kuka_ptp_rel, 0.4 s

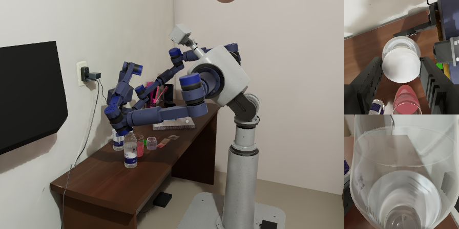R joints 32 89 -19 -61 9 -18 72, 667 112 138, 14 94 -32, 99 -15 -1, 66. L joints -31 86 -24 -89 -58 102 -55, 664 120 231, 28 -10 -96, -33 -95 0, 31. Base. Camera -254 1619 847, 34 -87 -34, -93 -37 0

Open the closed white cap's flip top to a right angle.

R: PTP_REL {A1 -0.01, A2 0.01, A3 0.00, A4 0.06, A5 0.01, A6 -0.04, A7 0.04}
R: GRIP(24.8)
L: PTP_REL {A1 6.27, A2 -6.76, A3 4.14, A4 -16.40, A5 17.57, A6 -7.04, A7 -6.85}
L: GRIP(0.0)
